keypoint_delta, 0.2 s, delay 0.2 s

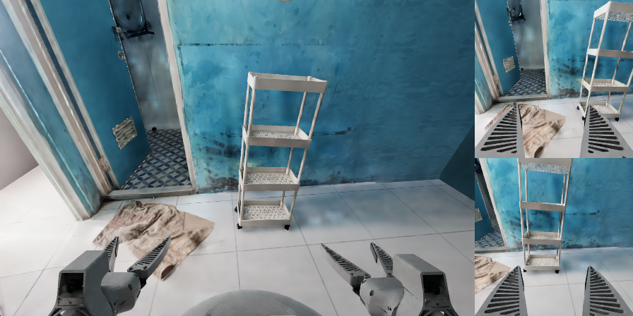R 276 455 298, -3 38 93, 100 1 3, 118. L -245 425 302, -3 32 95, 100 2 2, 119. Base. Camera 989, -1 52 85, 100 2 0

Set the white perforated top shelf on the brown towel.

R500500500504500500496500500 L500500500495500500504500500 B519506481
